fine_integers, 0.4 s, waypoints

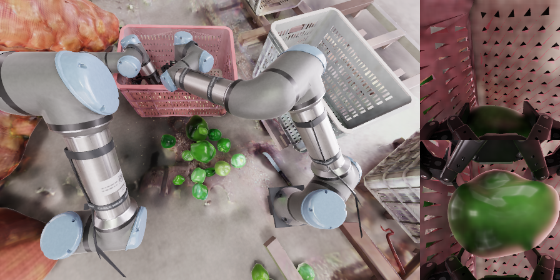R 591 65 73, -32 11 -94, 94 -6 -33, 87. L 591 154 70, -34 -31 -89, 94 -4 -35, 88. Camera 70 4 905, 31 -8 -95, -8 -99 6
59121,6465,7340,-20735,-19267,2326,8738,59088,15399,7001,-21234,-21588,7437,8760

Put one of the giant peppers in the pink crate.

58940,5262,7032,-20682,-19310,2302,8724,58922,16743,6497,-21233,-21577,7537,8760
